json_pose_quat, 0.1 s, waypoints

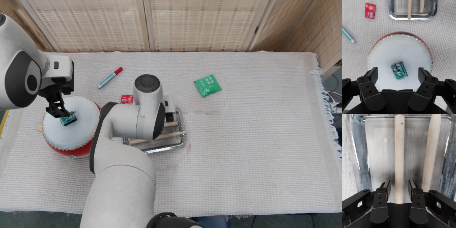R 511 96 36, -1 7 -100, -97 -22 0, 32. L 496 344 251, 0 1 -100, -97 -22 0, 70. Camera 210 -13 871, 39 3 -92, 6 -100 -1
{"right": {"position": [0.511, 0.096, 0.036], "rotation": [0.022, -0.782, 0.622, 0.027], "gripper": 0.032}, "left": {"position": [0.496, 0.344, 0.251], "rotation": [0.002, -0.782, 0.623, 0.003], "gripper": 0.070}}

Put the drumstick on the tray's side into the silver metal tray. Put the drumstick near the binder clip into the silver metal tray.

{"right": {"position": [0.511, 0.097, 0.053], "rotation": [0.021, -0.781, 0.623, 0.027], "gripper": 0.033}, "left": {"position": [0.497, 0.344, 0.250], "rotation": [0.001, -0.782, 0.623, 0.002]}}
